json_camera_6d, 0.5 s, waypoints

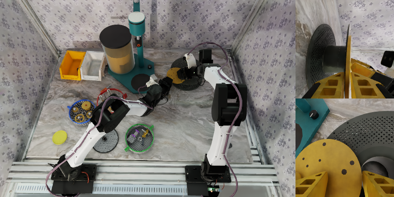R 196 -146 986, -46 -9 88, 84 -35 41, 44. L 130 -105 975, 58 -67 47, 5 -54 -84, 5. Camera 877, -2 -48 -88
{"right": {"position": [0.196, -0.146, 0.986], "rotation": [-0.270, -0.934, -0.234, 0.844, -0.346, 0.410], "gripper": 0.044}, "left": {"position": [0.130, -0.105, 0.975], "rotation": [-0.815, -0.506, 0.281, 0.047, -0.542, -0.839], "gripper": 0.005}}

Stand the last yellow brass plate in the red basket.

{"right": {"position": [0.196, -0.148, 0.984], "rotation": [-0.269, -0.933, -0.240, 0.845, -0.348, 0.406], "gripper": 0.044}, "left": {"position": [0.130, -0.110, 0.968], "rotation": [-0.816, -0.504, 0.285, 0.030, -0.528, -0.849], "gripper": 0.000}}
